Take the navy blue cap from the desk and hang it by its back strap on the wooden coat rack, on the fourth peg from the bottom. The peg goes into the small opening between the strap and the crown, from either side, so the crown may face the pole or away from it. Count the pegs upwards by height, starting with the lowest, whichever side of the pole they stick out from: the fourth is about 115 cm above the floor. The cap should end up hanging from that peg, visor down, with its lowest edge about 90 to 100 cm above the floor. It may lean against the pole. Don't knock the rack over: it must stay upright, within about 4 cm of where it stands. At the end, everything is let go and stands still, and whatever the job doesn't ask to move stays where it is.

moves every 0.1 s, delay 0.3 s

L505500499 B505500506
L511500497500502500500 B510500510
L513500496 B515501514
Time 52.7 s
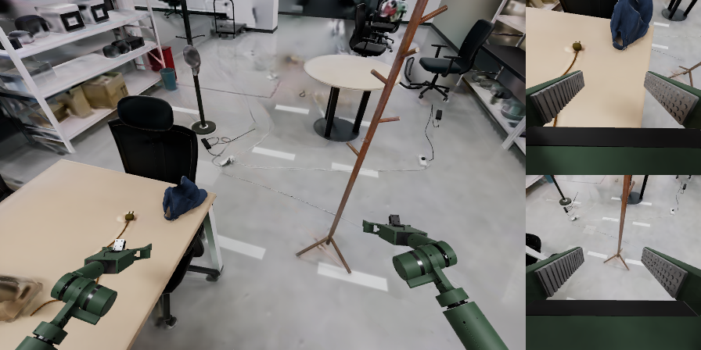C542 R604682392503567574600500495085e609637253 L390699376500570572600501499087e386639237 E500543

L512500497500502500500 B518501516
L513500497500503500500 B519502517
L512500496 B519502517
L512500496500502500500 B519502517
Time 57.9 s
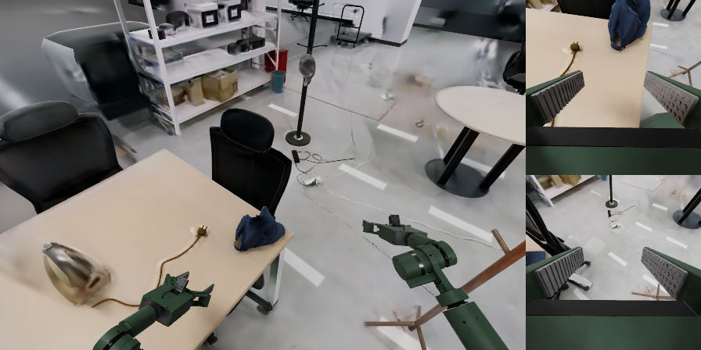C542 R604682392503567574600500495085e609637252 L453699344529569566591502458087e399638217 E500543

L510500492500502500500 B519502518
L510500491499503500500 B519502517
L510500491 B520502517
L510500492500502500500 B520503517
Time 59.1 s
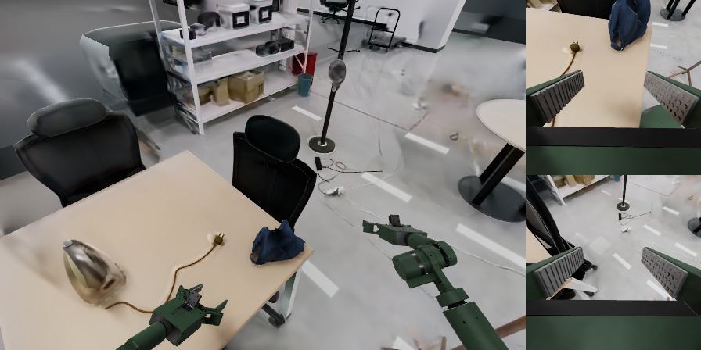C542 R604682392503567574600500495085e609637252 L466698333536570562586501449087e400637211 E500543

L509500490500502500500 B520502518
L509500490 B520502518
L509500491500502500500 B520502518
L509500490500503500500 B520502517
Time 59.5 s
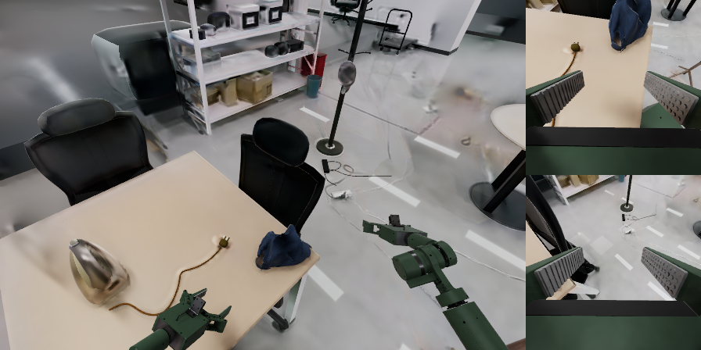C542 R604683392503567574600500495085e609637252 L470699329538569561584501446087e400636209 E500543

L508500490 B520502517
L508500491500502500500 B520502517
L505500495 B515502513
L502500498 B510501508
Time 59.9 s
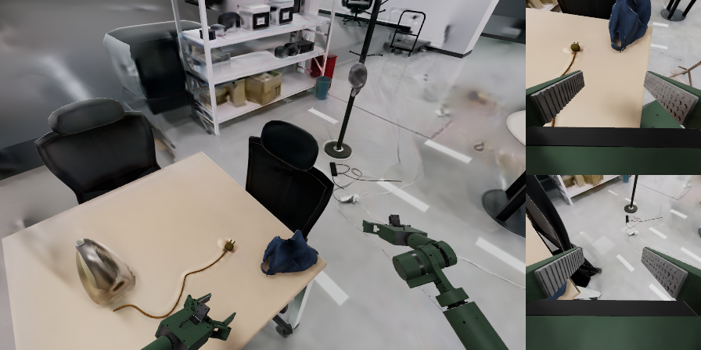C542 R604683392503567574600500495085e609637252 L473698325540569560582502443087e400635207 E500543

B505501504
hold
hold
hold
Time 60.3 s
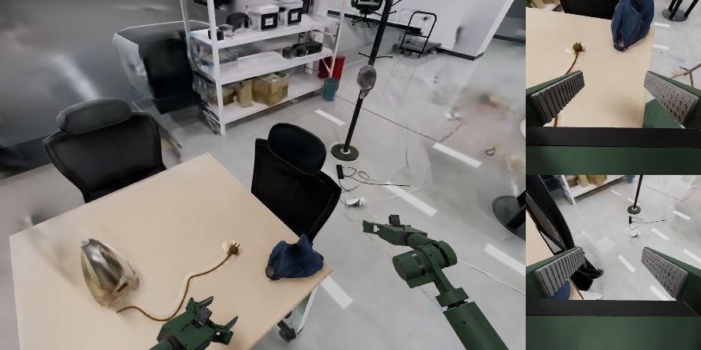C542 R604683392503567574600500495085e609637252 L475699323541569559582501442087e400635206 E500543

hold
E174521
E174521
E221507
E292500
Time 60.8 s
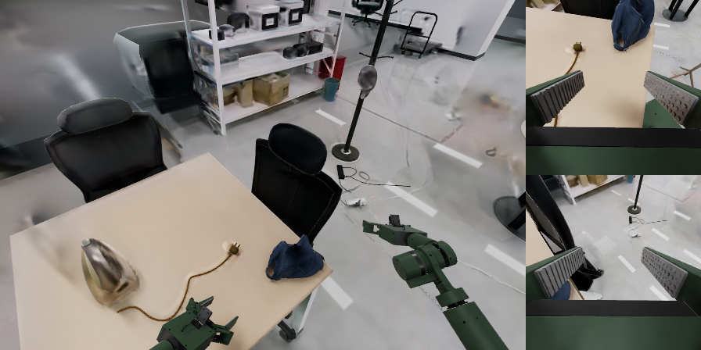C545 R578682407491567574599500512085e605636270 L461698318531569565590501456087e406634191 E487544

E363500
E435500
E485500
hold
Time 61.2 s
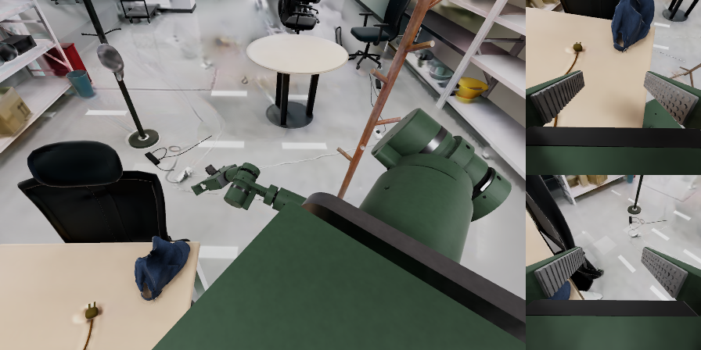C546 R410681403436567538551500586085e535636341 L410698256467569564589501545087e478634136 E445547

hold
R497498496499499501500e500499502
R489495486497497503500e501498508
R480492474493495505500e502496516
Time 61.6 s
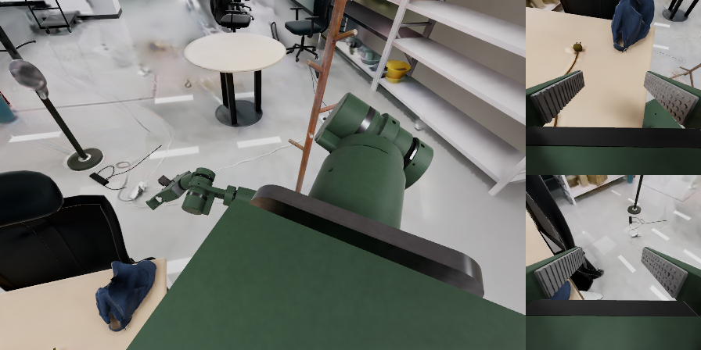C546 R401682398434567534546500589085e530636344 L409698252464569562587501549087e483634135 E435547

R477491462490493507500e503494523
R479494452488492506500e506492526
R486501445485492504500e505490529
R495506444483493502500e507489529
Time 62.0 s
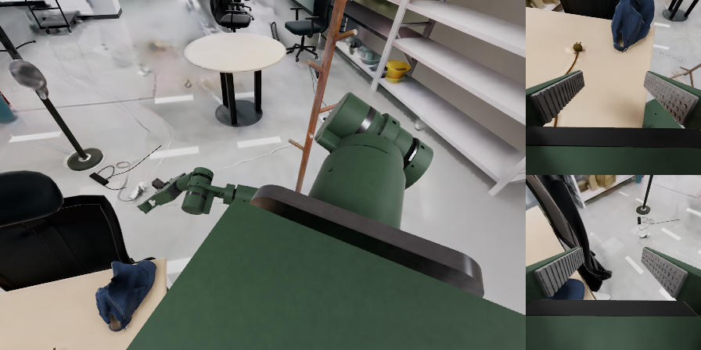C546 R393678386426564522539513591085e531634350 L409698252464569562587501549087e483634135 E435547

R505512447483493499500e506488527
R511516453484495497500e506488524
R514517462486497495500e505489520
R514514473490498496500e504491515
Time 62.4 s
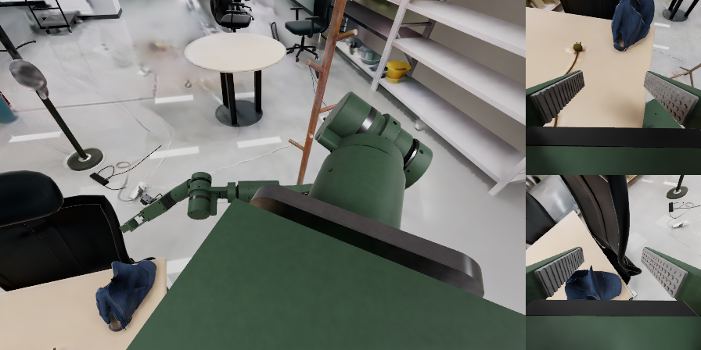C546 R390681360423564496527539588085e534630361 L409698252464569562587501549087e483634135 E435547

R509508486494499498500e504495509
R504504495e501498503
hold
hold
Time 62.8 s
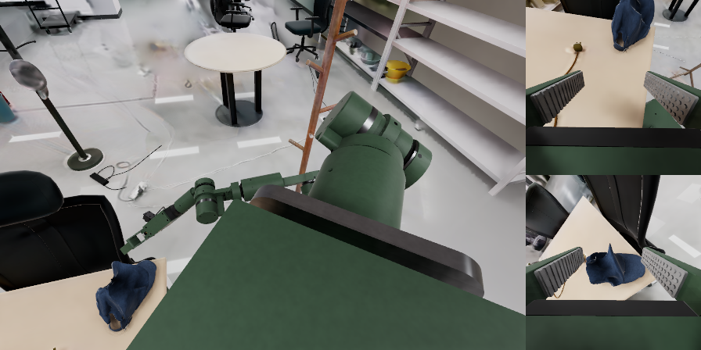C546 R395686348427566483527552581085e536626368 L409698252464569562587501549087e483634135 E435547

hold
hold
R496503499500500500481
R492507497500500500481
R484516492500500500487
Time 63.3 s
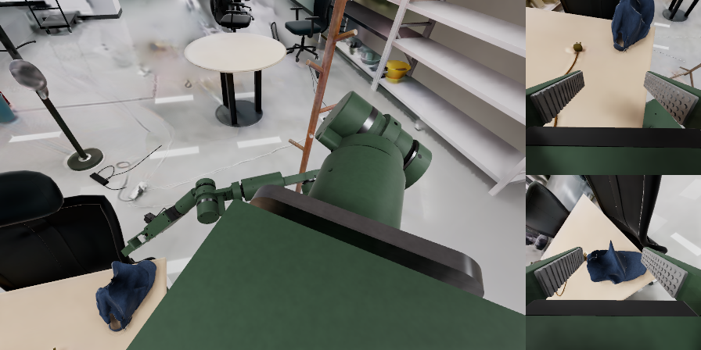C546 R395687347427566482527552581085e535626368 L409698252464569562587501549087e483634135 E435547

R476524489
R473526488
R473526488500499500500
R479521489
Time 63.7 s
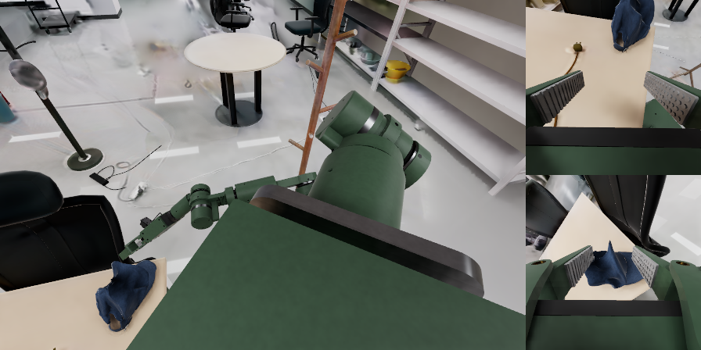C546 R389694345427566483527552581063e529627365 L409698252464569562587501549087e483634135 E435547

R485517491
R488517492
R489517491
R492512493
